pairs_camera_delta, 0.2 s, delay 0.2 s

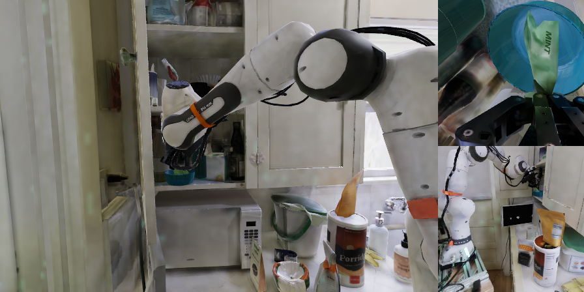R -180 79 867, -17 74 64, -41 54 -74, 1. Camera 576, -1 -100 -8

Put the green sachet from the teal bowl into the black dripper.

position x=+19 y=-64 z=-43 rotation rx=+1.7 ry=+4.6 rz=+7.2 grip=-1
